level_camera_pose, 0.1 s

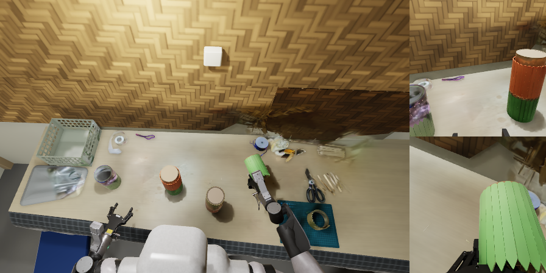R 265 1121 378, -20 55 81, 93 -16 34, 10. L -370 1095 209, 27 29 92, 96 0 -29, 70. Camera 1259, 1 88 48, 100 -2 0
R566780345480555581593484534010 L407774302527529592596500471070

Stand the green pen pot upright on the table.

R566779349478558578585473544000
